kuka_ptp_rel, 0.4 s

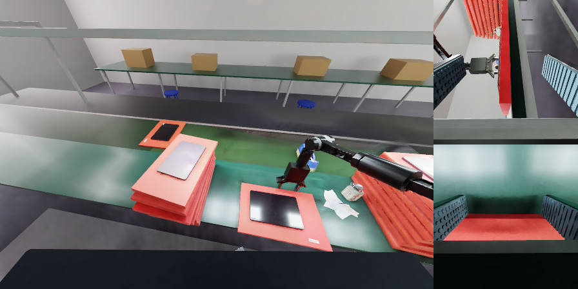R joints -19 56 -46 87 74 23, 572 -420 11, -4 0 -100, -18 -98 1, 84. L joints 85 77 -57 -35 -49 109, 262 -112 11, 43 -90 0, 0 0 -100, 84. Torso joints 278. Base. Camera 108 2 761, 76 0 -65, 1 -100 0

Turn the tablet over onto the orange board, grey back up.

R: PTP_REL {A1 -0.57, A2 -5.23, A3 -9.05, A4 -1.27, A5 -0.26, A6 4.06}
